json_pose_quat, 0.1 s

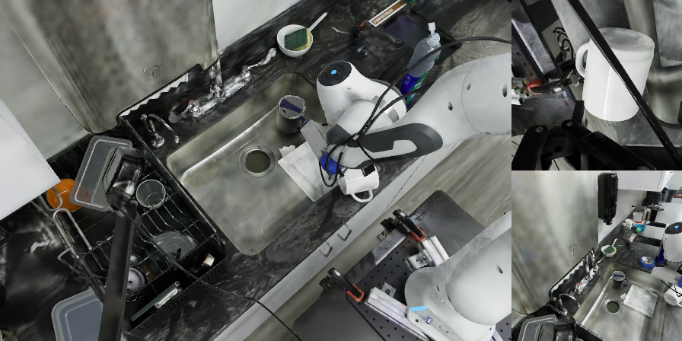R 363 -77 249, -28 -21 -94, 92 -34 -20, 84. Camera 146 469 1209, 34 -30 -89, -65 -76 1
{"arm": {"position": [0.363, -0.077, 0.249], "rotation": [0.002, 0.800, 0.573, -0.177], "gripper": 0.084}}

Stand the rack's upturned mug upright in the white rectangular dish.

{"arm": {"position": [0.350, -0.086, 0.249], "rotation": [-0.074, 0.811, 0.580, -0.027]}}
